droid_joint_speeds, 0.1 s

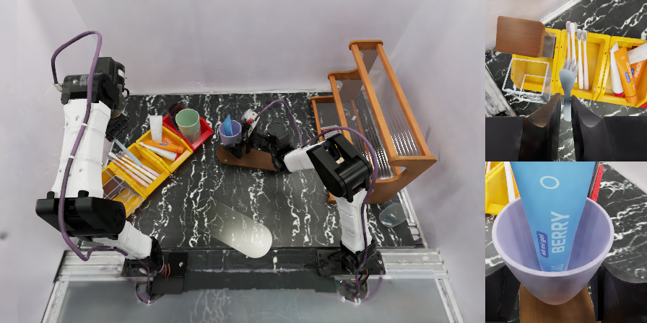R joints 33 123 63 57 -34 -1, 413 70 111, 40 91 -5, 91 -40 0, 71. L joints 3 92 108 -86 -36 -50, 304 395 290, 26 60 -75, 87 -48 -8, 7. Camera -123 11 849, 51 2 -86, 0 -100 -2

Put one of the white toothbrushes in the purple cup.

[0.00, 0.00, 0.00, 0.00, 0.00, 0.00, 0.66, -0.90, -0.83, -0.34, 0.23, -0.31, -0.11, 1.00]
